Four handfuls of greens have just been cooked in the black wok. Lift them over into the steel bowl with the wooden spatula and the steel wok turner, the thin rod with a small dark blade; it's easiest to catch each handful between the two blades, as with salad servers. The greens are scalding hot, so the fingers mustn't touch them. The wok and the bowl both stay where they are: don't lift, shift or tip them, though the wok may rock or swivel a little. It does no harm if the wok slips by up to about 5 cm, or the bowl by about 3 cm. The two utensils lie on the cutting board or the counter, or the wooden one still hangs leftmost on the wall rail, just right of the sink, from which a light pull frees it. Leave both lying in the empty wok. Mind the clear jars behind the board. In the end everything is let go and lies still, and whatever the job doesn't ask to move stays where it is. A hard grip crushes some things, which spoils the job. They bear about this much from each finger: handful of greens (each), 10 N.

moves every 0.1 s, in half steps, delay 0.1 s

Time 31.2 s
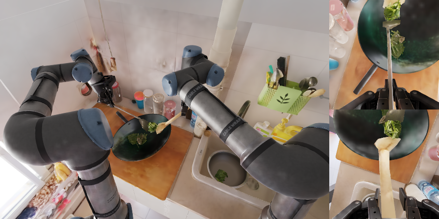C545 R536655404498600491511509599042 L439670429532595492476499403010

R642392425 L646386425
R651406422 L654402422502500503490
R657420420499502503490 L660414421
R664440419 L668434418502500503490
R668456418 L673450418
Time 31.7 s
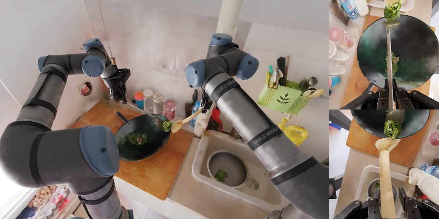C545 R558640393497600491511509599042 L462655418530595493476500403010

R671478419 L675470419502502503490
R674494420 L679486421
R676514423 L678508424502500503490
R675530426 L679524426502500503490
R673550430 L677542429502500503490
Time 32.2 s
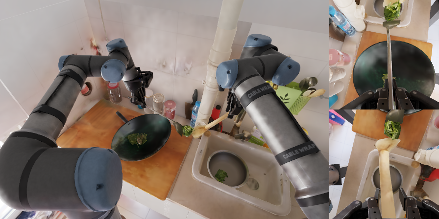C545 R584639381496599491512510599042 L489653406528596493476500403010

R669564435 L675558433503500505490
R665580439501500502490 L669574439
R662592443 L665586444
R656606449 L659602450500500504490
R651616452 L655612455
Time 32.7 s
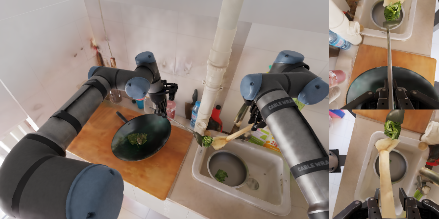C545 R607649373496599491512510599042 L512661398527596494476501403010

R645626458 L648622459
R639634462 L644630464500500504490
R633642468499502503490 L637638468
R628648471 L632644471
R621654475 L625650475502500503490
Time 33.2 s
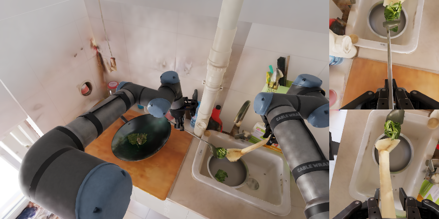C545 R631670367495599491512510599042 L536682392525597494476501403010

R617658477 L620656478
R609660483 L612658483
R601660485 L604658486502500503490
R580650489 L583648489
R563640492 L565638491
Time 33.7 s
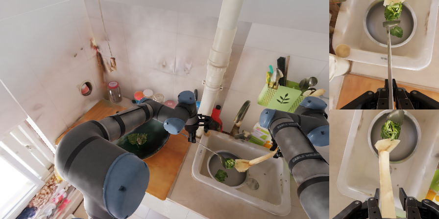C545 R647693365494599491512510599042 L553705390523597495475501403010

R541614494 L542610493500500504490
R526592496 L526588496
R514560496499500498490 L517550497501500509490
R508534498500500496490 L512522497503500512490
R505512497499500494490 L510496496503500517490
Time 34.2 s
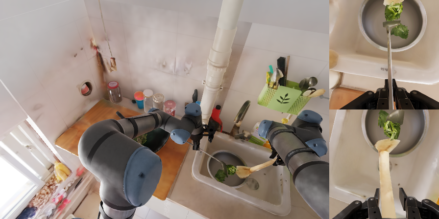C545 R652707364494599491512510599042 L558718389521598496475501403010

R505498497498500492490 L510476496504500518490
R503490498498500492490 L510466496505500520490
R503484498498500492490 L510462496505500520490
R503482498499500494490 L508460498505500520490
R503480501499500494490 L508460498504500518490
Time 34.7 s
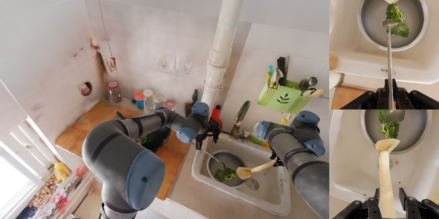C545 R653707363498599489513511599042 L560714389511599498475501403010

R503482501499500494490 L508466498503500517490
R501484502 L506472499503500512490
R501488502 L504480500502500511490
R501492502 L502488499501500506490
R501494502 L502494499
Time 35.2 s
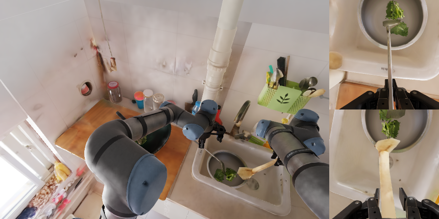C545 R653706363500599489513511598042 L561710389505600500475501403010

R501496502
hold
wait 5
R502490499 L497488502
R506478499 L494476501
R500450496500498500490 L478448495500498500490
